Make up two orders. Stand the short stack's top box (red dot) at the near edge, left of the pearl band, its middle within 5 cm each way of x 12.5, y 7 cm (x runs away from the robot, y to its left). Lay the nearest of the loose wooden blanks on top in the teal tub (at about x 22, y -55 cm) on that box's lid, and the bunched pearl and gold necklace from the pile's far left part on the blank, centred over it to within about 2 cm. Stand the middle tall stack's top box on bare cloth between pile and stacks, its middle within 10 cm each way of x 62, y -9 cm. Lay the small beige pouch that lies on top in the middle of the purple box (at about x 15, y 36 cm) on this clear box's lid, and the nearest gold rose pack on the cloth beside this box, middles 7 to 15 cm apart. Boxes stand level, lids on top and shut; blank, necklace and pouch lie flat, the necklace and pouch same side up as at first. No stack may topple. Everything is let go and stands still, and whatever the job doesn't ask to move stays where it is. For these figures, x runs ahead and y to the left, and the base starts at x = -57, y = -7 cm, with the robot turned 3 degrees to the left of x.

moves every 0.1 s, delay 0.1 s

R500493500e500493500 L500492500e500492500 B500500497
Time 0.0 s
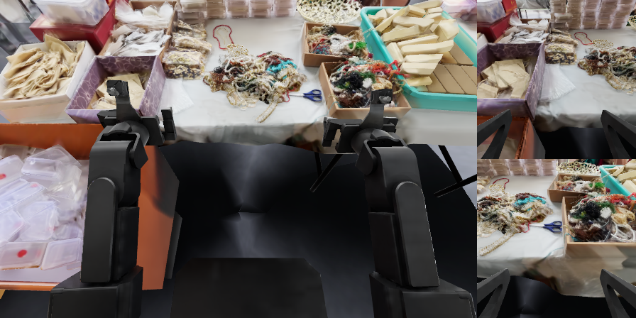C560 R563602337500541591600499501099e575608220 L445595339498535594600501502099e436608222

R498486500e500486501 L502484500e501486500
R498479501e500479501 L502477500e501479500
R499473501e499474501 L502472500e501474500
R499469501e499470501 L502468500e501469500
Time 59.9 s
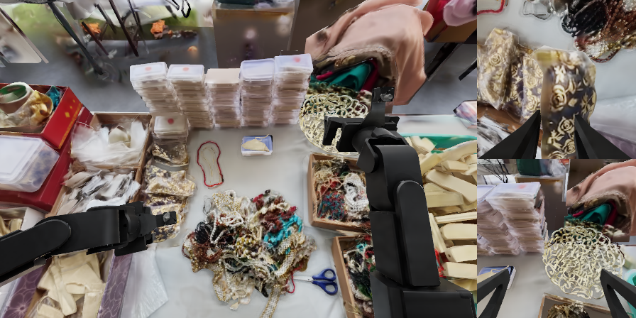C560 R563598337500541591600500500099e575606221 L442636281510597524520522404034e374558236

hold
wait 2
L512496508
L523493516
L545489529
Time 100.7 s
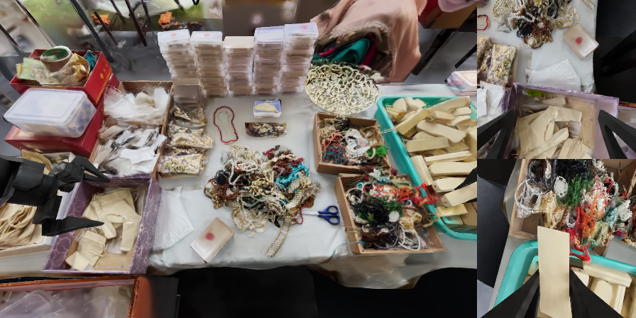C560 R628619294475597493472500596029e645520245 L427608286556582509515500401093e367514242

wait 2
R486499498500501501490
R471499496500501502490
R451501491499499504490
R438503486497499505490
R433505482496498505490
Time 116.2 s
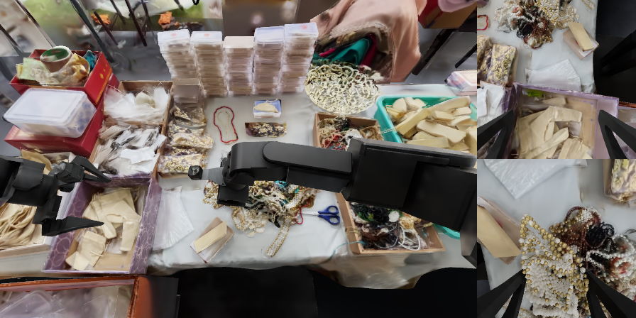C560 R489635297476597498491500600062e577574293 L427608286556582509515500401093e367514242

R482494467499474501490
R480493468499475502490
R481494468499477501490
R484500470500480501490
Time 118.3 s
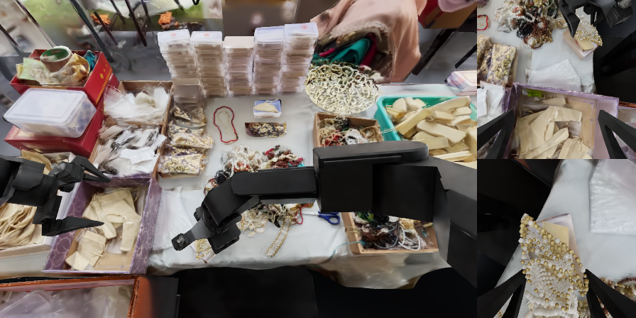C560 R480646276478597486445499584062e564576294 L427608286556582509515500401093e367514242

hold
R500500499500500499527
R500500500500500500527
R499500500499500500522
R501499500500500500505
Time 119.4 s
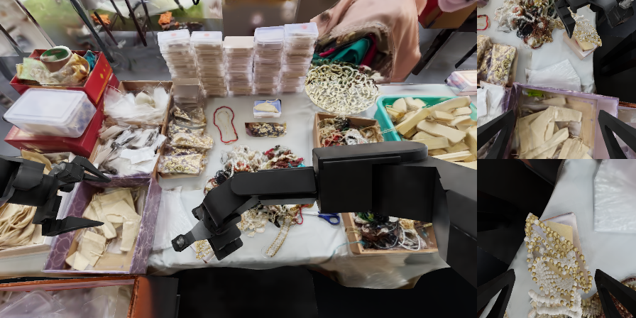C560 R481642273480597484445502583087e565575295 L427608286556582509515500401093e367514242

R505445509502502503500
R527455515502512507500
R545468514500520509500
R563480510499523508500
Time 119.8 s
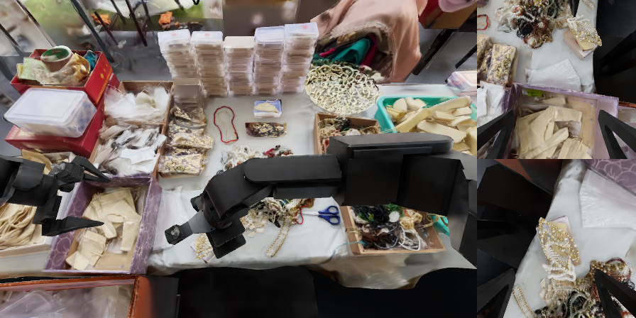C560 R489626277472595488459499591087e579572293 L427608286556582509515500401093e367514242

R560485503498522510500
R553484499498520510500
R550484504499520508500e564489454
R542485504500517507500e552488458
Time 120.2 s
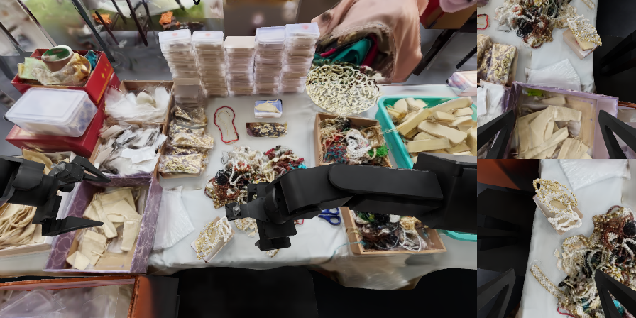C560 R511622279457590496489499599087e608569279 L427608286556582509515500401093e367514242

R538488504500516506500
R530489504500512505500
R527490504500510503500
R515493503500506502500
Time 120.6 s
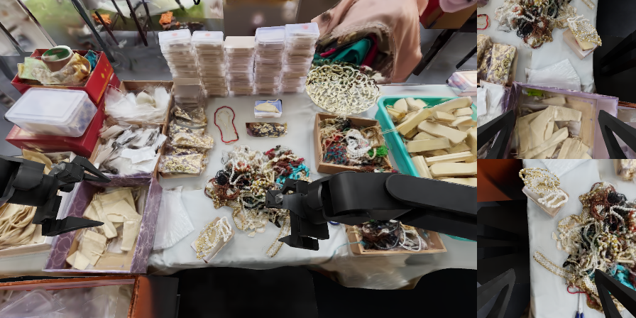C560 R524619280451587504509500600087e622564267 L427608286556582509515500401093e367514242

R506495500
R500496500
R500496500
R500496500
R500495501
R500496501
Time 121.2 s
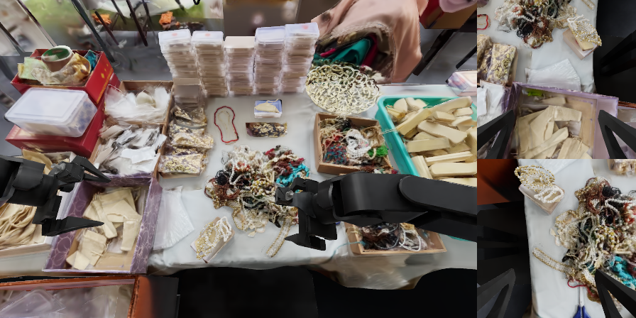C560 R524618280450587505510500600087e624563265 L427608286556582509515500401093e367514242

R501498501
hold
hold
hold
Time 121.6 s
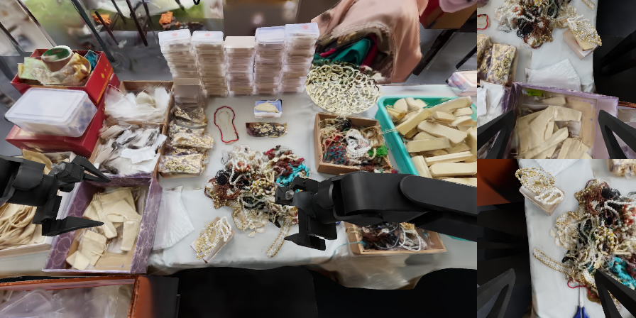C560 R524618280450587505510500599087e624563265 L427608286556582509515500401093e367514242

hold
hold
hold
hold
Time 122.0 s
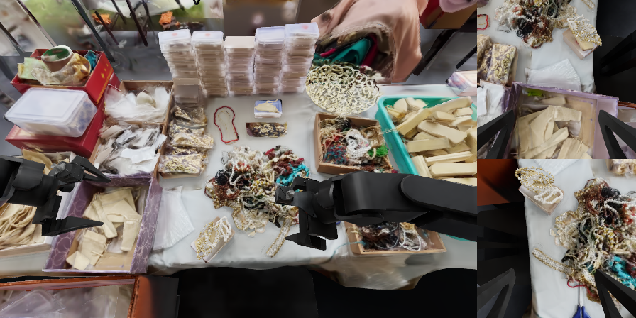C560 R525618280450587505510500599087e624563265 L427608286556582509515500401093e367514242

hold
hold
hold
hold
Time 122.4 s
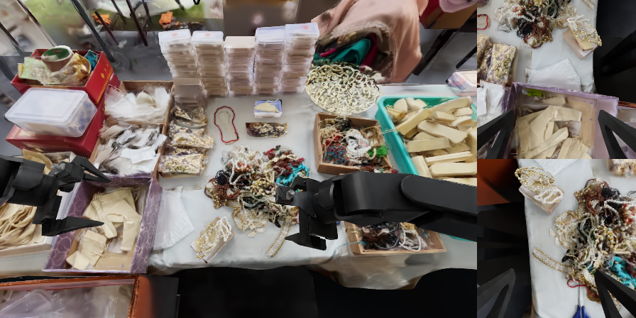C560 R525618280450587505510500599087e624563265 L427608286556582509515500401093e367514242

hold
hold
hold
hold
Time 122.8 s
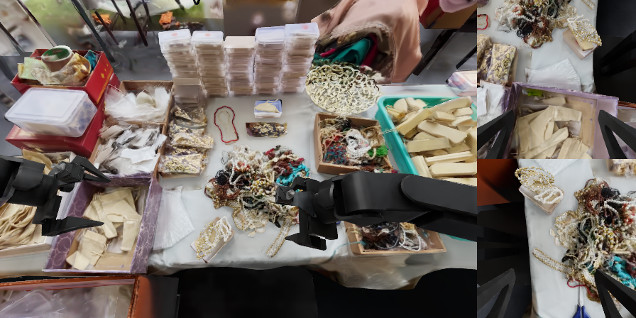C560 R525618280450587505510500599087e624563265 L427608286556582509515500401093e367514242

done
